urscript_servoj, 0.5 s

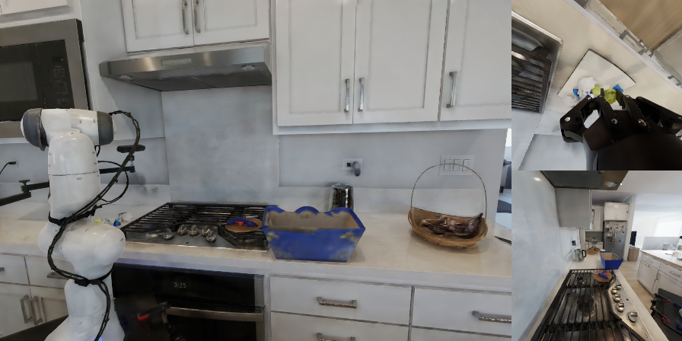R joints 38 3 52 -137 -44 166 51, -16 606 108, 14 51 -85, -97 22 -3, 28. Camera 51 -812 519, 54 82 -17, 83 -55 -3
servoj([0.6576, 0.0495, 0.9076, -2.3847, -0.7672, 2.8978, 0.8830])
rq_move(173)

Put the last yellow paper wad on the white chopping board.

servoj([0.8793, 0.4072, 0.6790, -2.1356, -1.2651, 2.8172, 1.2565])
rq_move(255)
